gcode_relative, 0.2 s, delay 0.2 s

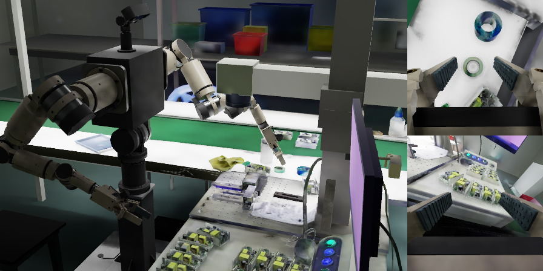R 286 -453 77, 93 -1 -38, 10 -95 29, 76. L 571 270 34, 42 21 -89, 45 -89 0, 61. Camera 898 -1615 833, -32 88 -34, 94 34 0

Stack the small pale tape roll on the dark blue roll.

T2 G91 G1 X-1.9 Y0.1 Z-2.0 A-0.1 B0.1 C2.2 S62.0
